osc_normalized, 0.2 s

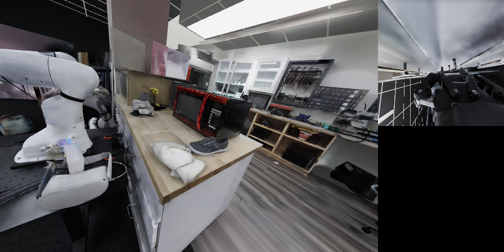R 669 -234 -251, 83 -56 -8, 3 18 -98, 56. Camera -663 -128 317, 69 -62 -36, -60 -78 19

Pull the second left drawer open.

[0.006, -0.010, -0.002, -0.006, 0.006, 0.001, -0.19]
